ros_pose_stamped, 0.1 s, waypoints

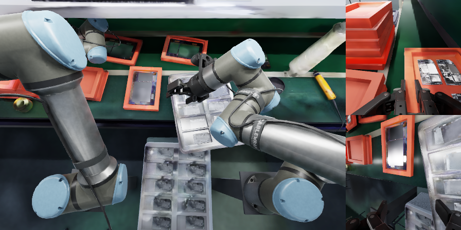R 340 -5 172, -1 57 -82, 0 -82 -57, 88. L 651 572 54, -3 82 -57, 100 3 0, 20. Camera 64 5 751, 34 1 -94, 1 -100 0
right_pose: {position: {x: 0.3399, y: -0.0051, z: 0.1718}, orientation: {x: -0.954, y: -0.001, z: 0.003, w: 0.301}}
right_gripper: {position: 0.0876}
left_pose: {position: {x: 0.6512, y: 0.5720, z: 0.0536}, orientation: {x: -0.619, y: -0.636, z: -0.321, w: 0.332}}
left_gripper: {position: 0.0201}

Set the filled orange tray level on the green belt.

right_pose: {position: {x: 0.3398, y: -0.0050, z: 0.1718}, orientation: {x: -0.954, y: 0.002, z: 0.004, w: 0.299}}
right_gripper: {position: 0.0875}
left_pose: {position: {x: 0.6587, y: 0.5901, z: 0.0348}, orientation: {x: -0.605, y: -0.649, z: -0.314, w: 0.339}}
left_gripper: {position: 0.0093}
